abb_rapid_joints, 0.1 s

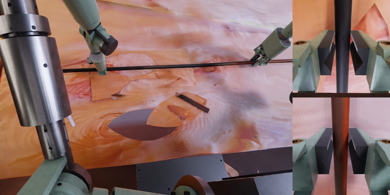R joints 141 -88 -64 -80 -10 123 80, 553 -371 20, 10 -1 -100, -100 1 -10, 17. L joints -39 67 88 -110 -130 5 -136, 558 389 23, 24 -1 -97, 97 -2 24, 17. Camera 38 296 755, 43 -11 -89, -11 -99 6
T_ROB_R: MoveAbsJ [141.4,-87.8,-63.9,-79.8,-9.6,123.3,80.2], vmax, fine, tool0;
T_ROB_R: g_MoveTo 17.1;
T_ROB_L: MoveAbsJ [-38.7,67.4,87.5,-109.8,-129.8,5.0,-135.6], vmax, fine, tool0;
T_ROB_L: g_MoveTo 17.1;

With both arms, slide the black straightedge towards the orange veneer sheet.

T_ROB_R: MoveAbsJ [141.3,-87.9,-64.0,-80.0,-9.5,123.1,80.9], vmax, fine, tool0;
T_ROB_R: g_MoveTo 37.9;
T_ROB_L: MoveAbsJ [-38.5,67.5,87.5,-109.7,-130.0,4.9,-135.7], vmax, fine, tool0;
T_ROB_L: g_MoveTo 38.1;
